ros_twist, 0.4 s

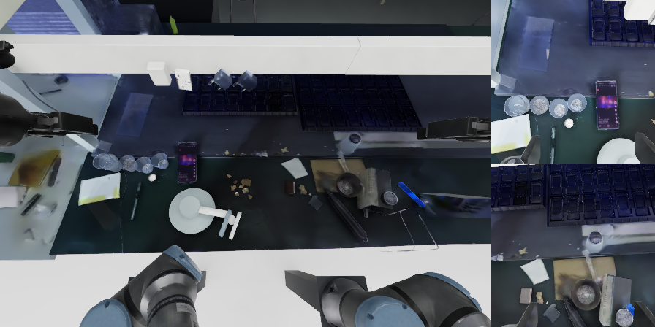R 357 -372 427, 46 3 -89, -4 -100 -5, 88. L 373 351 416, 46 -1 -89, 4 -100 3, 88. Camera 149 13 746, 42 -1 -91, 0 -100 1

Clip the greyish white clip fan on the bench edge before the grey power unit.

right_twist: {linear: {x: -0.125, y: -0.094, z: -0.116}, angular: {x: 0.54, y: 0.51, z: -0.46}}
right_gripper: {position: 0.088}
left_twist: {linear: {x: -0.033, y: -0.069, z: -0.098}, angular: {x: -0.03, y: 0.37, z: 0.58}}
left_gripper: {position: 0.088}
